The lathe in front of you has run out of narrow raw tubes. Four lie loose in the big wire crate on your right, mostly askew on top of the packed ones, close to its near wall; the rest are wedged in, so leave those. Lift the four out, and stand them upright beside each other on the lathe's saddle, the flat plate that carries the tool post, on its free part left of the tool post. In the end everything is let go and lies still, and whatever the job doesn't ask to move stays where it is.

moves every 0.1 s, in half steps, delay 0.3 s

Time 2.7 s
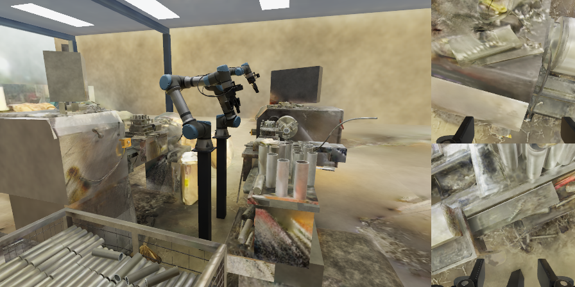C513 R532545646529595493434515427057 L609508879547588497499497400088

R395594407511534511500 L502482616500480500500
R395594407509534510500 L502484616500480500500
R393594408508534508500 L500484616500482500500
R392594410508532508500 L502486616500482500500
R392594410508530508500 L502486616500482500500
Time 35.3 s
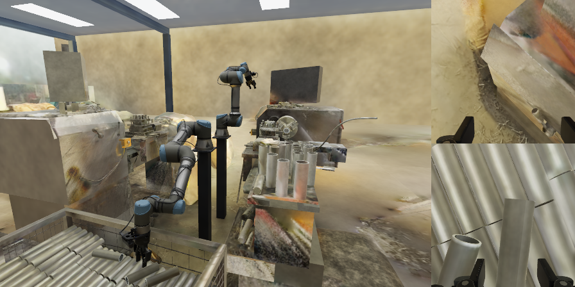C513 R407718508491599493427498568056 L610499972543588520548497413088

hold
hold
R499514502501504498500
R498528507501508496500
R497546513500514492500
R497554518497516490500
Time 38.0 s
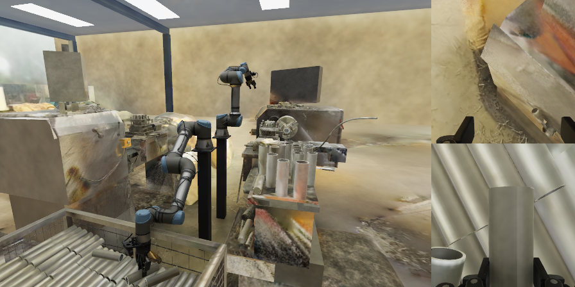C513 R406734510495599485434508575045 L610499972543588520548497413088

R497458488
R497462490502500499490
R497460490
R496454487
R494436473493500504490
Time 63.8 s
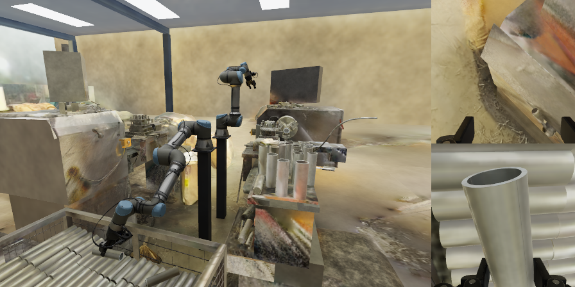C513 R351718529458591501466485407047 L610499972543588520548497413088

R513432471493504504490
R510444476495504504490
R505470488
R501478489
R497486490
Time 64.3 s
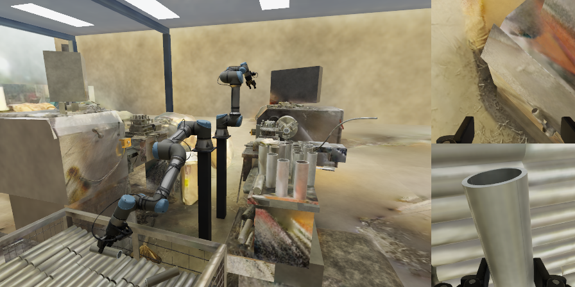C513 R353708522455589494464476410047 L610499972543588520548497413088

R498490492
R498490492
R498492494
R499496498
R499496498
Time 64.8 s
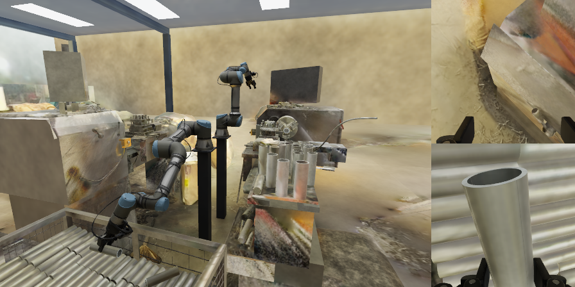C513 R354706521455589494464475410047 L610499972543588520548497413088

R499496498
R499494496
R499496498
hold
hold
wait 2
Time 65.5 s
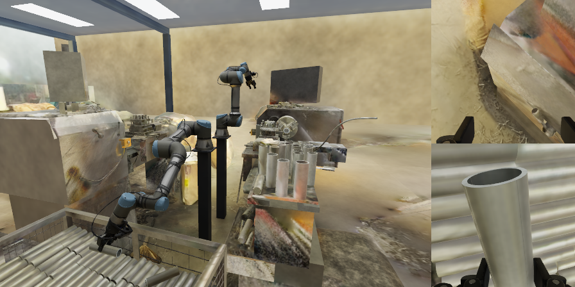C513 R353705521455589494463475410047 L610499972543588520548497413088

R505484496
R511466495499502502490
R527432501499504502490
R539410506499508504490
R559386525499510504490
R570380536499512504490
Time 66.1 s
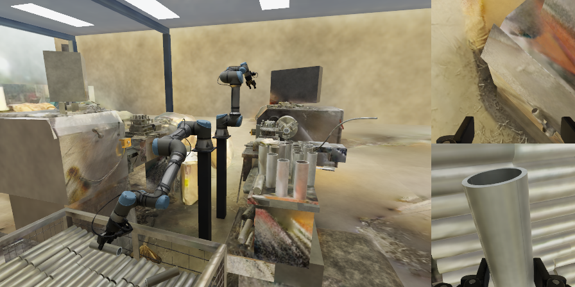C513 R355700520454588494463474411047 L610499972543588520548497413088

R586384561501512504490
R590392570501512504490
R598408589502512501490
R600418597504512499490
R603428606505510496490
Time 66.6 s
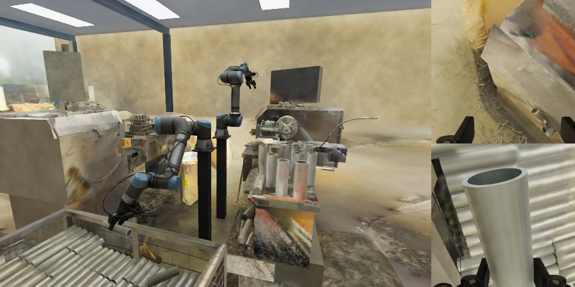C513 R372674531450587499456473414047 L610499972543588520548497413088

R605434608505510496490
R606438611505508496490
R608442611505508496490
R607446613505506496490
R607450615505506496490
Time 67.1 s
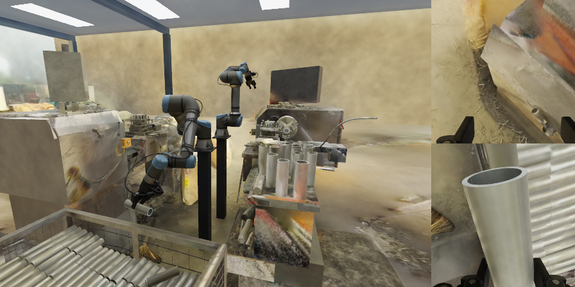C513 R396657555452587506448477418047 L610499972543588520548497413088

R606454618505504496490
R608456617505502496490
R606456618507500496490
R608458619507500496490
R606460620507498496490
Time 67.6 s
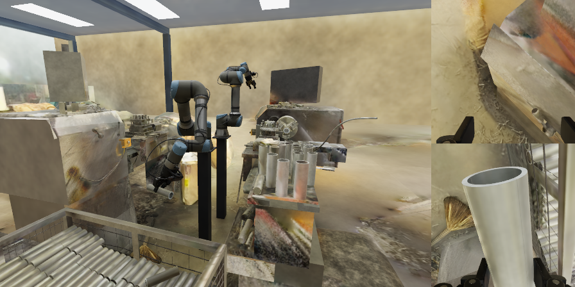C513 R420645581455588511444482419047 L610499972543588520548497413088

R606460620507498496490
R606462620507496494490
R607462622509494493490
R607466622509490493490
R605466622509488495490
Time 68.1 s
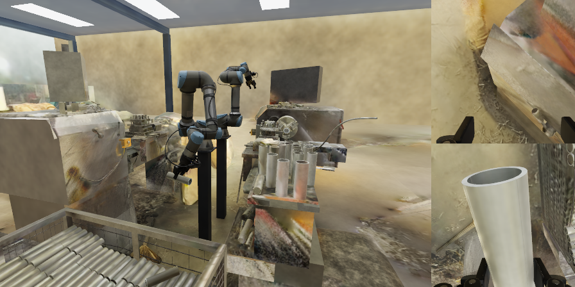C513 R445635608457589515445488417047 L610499972543588520548497413088

R606468624509486493490
R606468624509486493490
R606470624509484493490
R606470624509482493490
R606472624510478491490
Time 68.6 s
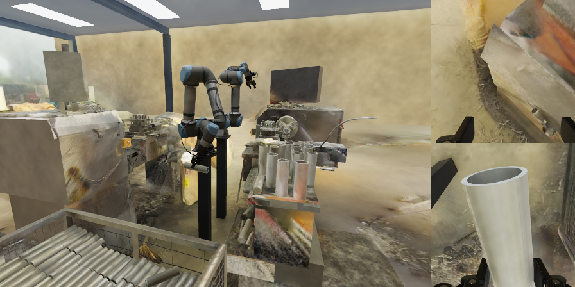C513 R467628633460590517452495413047 L610499972543588520548497413088

R604472625509476489490
R602472627509474489490
R600472628509474489490
R600472628509472487490
R598472628508472485490
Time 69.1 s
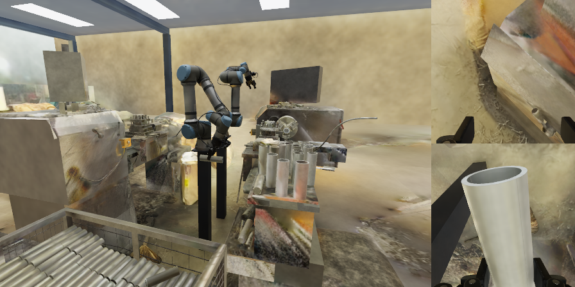C513 R494620664465592516469505405047 L610499972543588520548497413088

R597470631506470484490
R595470631505470482490
R591472632502470479490
R591472632500472477490
R588476635499476475490
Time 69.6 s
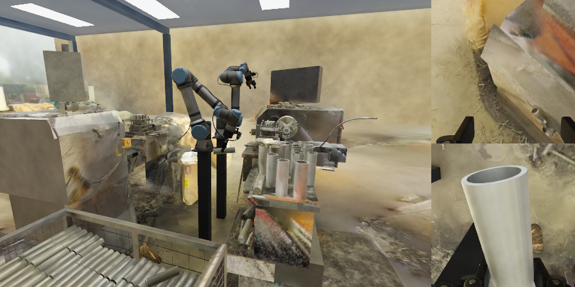C513 R518613694473595514493512401047 L610499972543588520548497413088

R589476637499478473490
R585478640501484466490
R582478643500488465490
R580480644502492462490
R578480642501494460490
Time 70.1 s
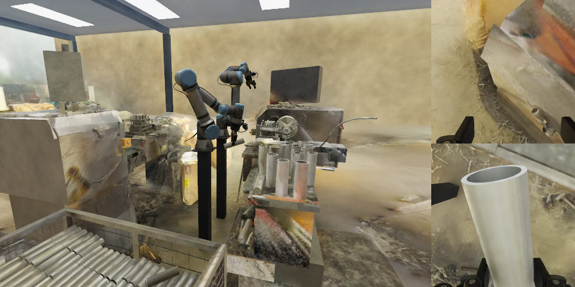C513 R539607725492599510514511402047 L610499972543588520548497413088

R579478642502496454490
R578478644502500449490
R579478640503504445490
R580474635507508442490
R577472620508514442490
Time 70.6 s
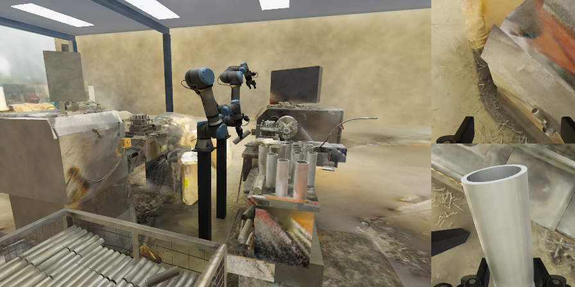C513 R557601758527596512521506403047 L610499972543588520548497413088

R574474606511516443490
R569476584513518442490
R565480569515518442490
R552486544515520444490
R544494529514518448490
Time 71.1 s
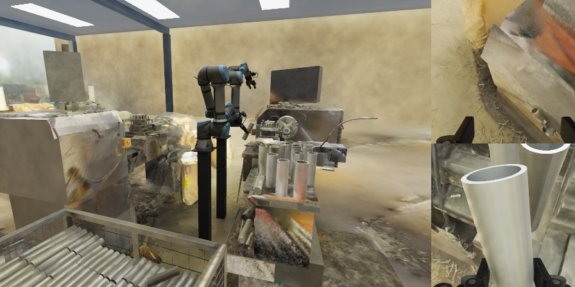C513 R575594785568572513513506401047 L610499972543588520548497413088

R528502511511514459490
R519508501508508469490
R515518496504504484490
R518526497502502491490
R518524499
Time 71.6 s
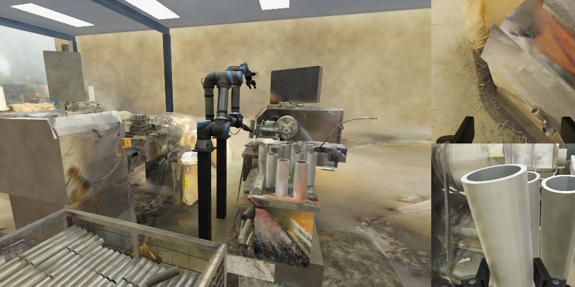C513 R584592792590542510505513401047 L610499972543588520548497413088

R515522500
R510512499
R504510499
R501504498
R499504498
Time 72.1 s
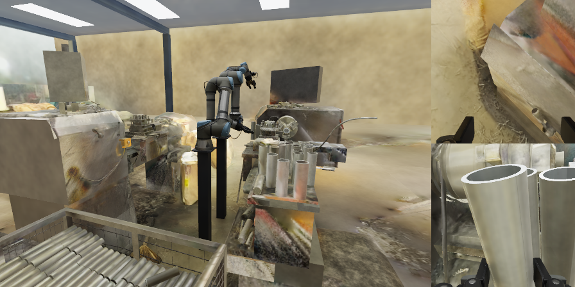C513 R588596792593536509504515401047 L610499972543588520548497413088

R499504498
R499504498
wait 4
R506508500499498502490
R511516501
R513520503
R509520502
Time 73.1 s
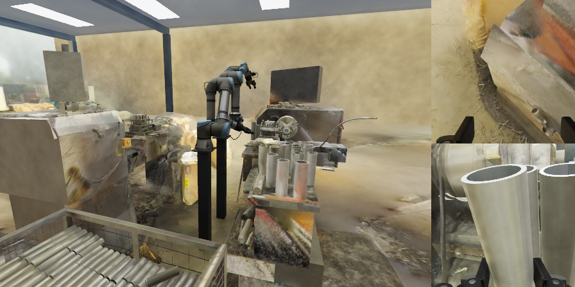C513 R588597792593536509504515401047 L610499972543588520548497413088

R504514501
R502512499498500501490
R502506501
hold
hold
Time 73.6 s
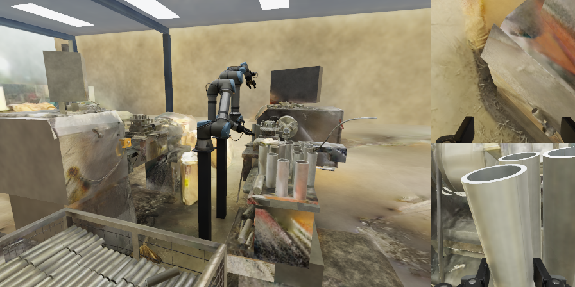C513 R590601792592537510505514401047 L610499972543588520548497413088

hold
hold
R500500500500500500514
R500500500500500500510
R500500500500500500510
R500500500500500500508
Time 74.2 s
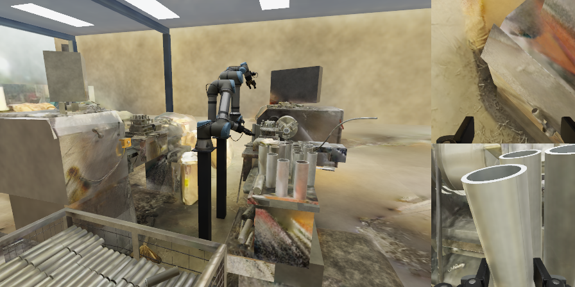C513 R590601792592537509505514401047 L610499972543588520548497413088

hold
hold
hold
hold
hold
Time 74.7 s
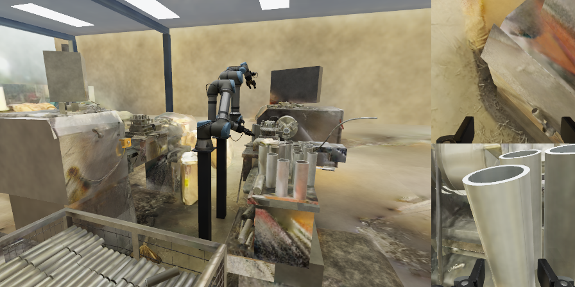C513 R590601792592537509505514401057 L610499972543588520548497413088

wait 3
R493490498
R487480497
R479470498
R477470500
R482478501499500504500
R487488504498500509500
R489498505497498513500
R489502505498498515500
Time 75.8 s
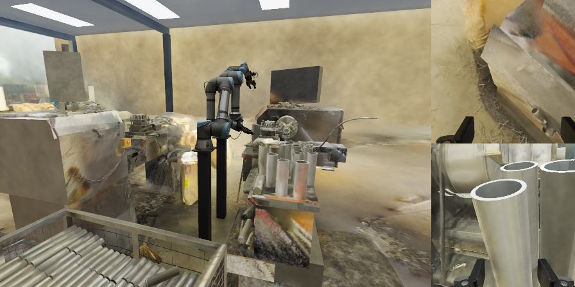C513 R587597792592538509505513401057 L610499972543588520548497413088

R486506502495496520500
R483510499496498524500
R474516491497496532500
R467520484496498538500
R452524462498498551500
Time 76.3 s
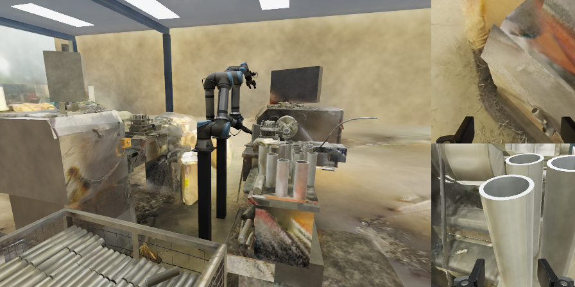C513 R583598792586551509505509401057 L610499972543588520548497413088

R441528444500502558500
R426532407502510568500
R417536384502516574500
R414532364502522572500
R417532359502524566500
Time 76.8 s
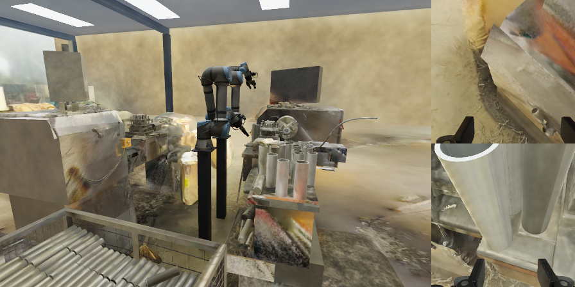C513 R572605782558581508501509400057 L610499972543588520548497413088

R422528356500526558500
R427530350499526556500
R431528351500526550500
R433526351500526544500
R435524350498526538500
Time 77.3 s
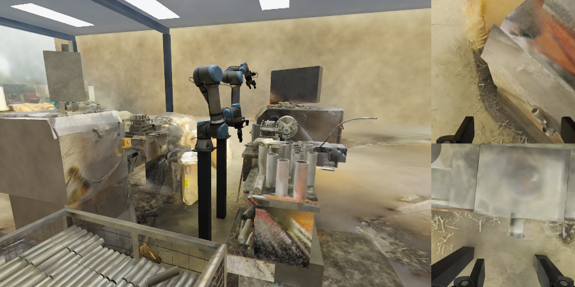C513 R553612749509600501478503403057 L610499972543588520548497413088

R434526348499526534500
R435526350499528527500
R435528350498528523500
R432528349497530518500
R434528348496530514500
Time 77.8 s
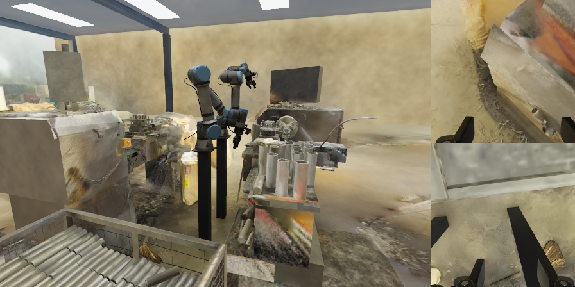C513 R539618717481598502460494409057 L610499972543588520548497413088

R433528351494530508500
R433528351494530508500
R433528351493530504500
R433526351492532502500
R429526352491532498500
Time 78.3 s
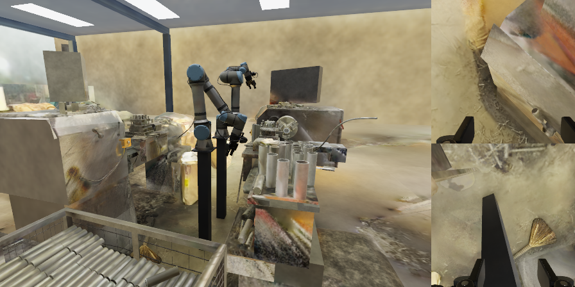C513 R522625679470595505439484422057 L610499972543588520548497413088

R429526350491534498500
R429526350489532497500
R431528351489532497500
R429528352488530495500
R429530350488530495500
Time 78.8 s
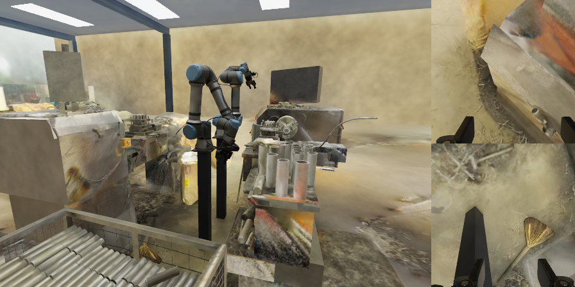C513 R506631645471596506421480442057 L610499972543588520548497413088

R429530350486530496500
R429532352486530496500
R430532354486528494500
R429534352487528491500
R429536352487526491500
